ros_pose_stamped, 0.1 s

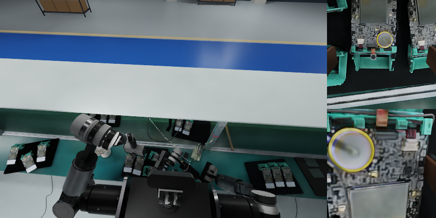R 340 90 44, 40 34 -85, 88 -41 25, 63. L 311 240 141, -2 1 -100, 17 99 0, 74. Camera -65 22 1195, 63 4 -78, 7 -100 1
right_pose: {position: {x: 0.3397, y: 0.0900, z: 0.0445}, orientation: {x: -0.796, y: -0.541, z: -0.270, w: 0.029}}
right_gripper: {position: 0.0634}
left_pose: {position: {x: 0.3113, y: 0.2404, z: 0.1410}, orientation: {x: -0.083, y: -0.997, z: -0.002, w: 0.009}}
left_gripper: {position: 0.0740}

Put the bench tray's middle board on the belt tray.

right_pose: {position: {x: 0.3398, y: 0.0897, z: 0.0446}, orientation: {x: -0.795, y: -0.542, z: -0.270, w: 0.029}}
right_gripper: {position: 0.0222}
left_pose: {position: {x: 0.3115, y: 0.2405, z: 0.1411}, orientation: {x: -0.083, y: -0.997, z: -0.003, w: 0.008}}
